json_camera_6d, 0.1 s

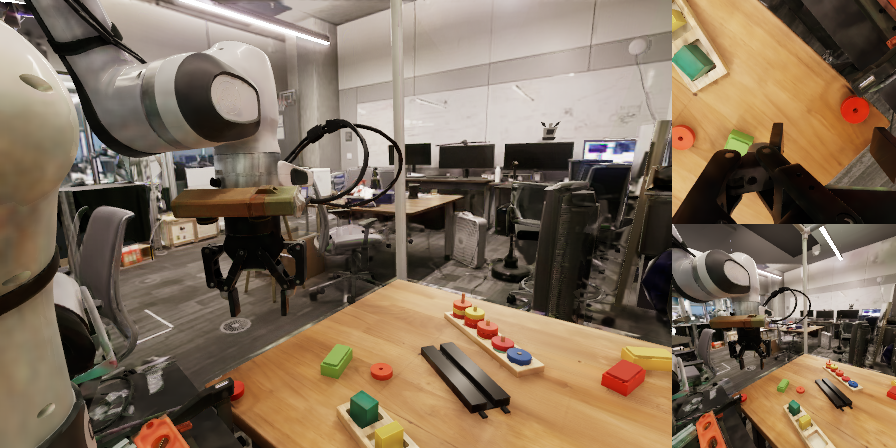R -107 123 488, 5 99 12, -100 5 7, 63. Camera 365, -3 -98 -21
{"arm": {"position": [-0.107, 0.123, 0.488], "rotation": [-0.059, 0.126, -0.990, -0.997, 0.046, 0.065], "gripper": 0.063}}

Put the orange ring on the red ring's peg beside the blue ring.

{"arm": {"position": [-0.133, 0.146, 0.505], "rotation": [0.062, 0.156, -0.986, -0.997, 0.054, -0.054], "gripper": 0.063}}
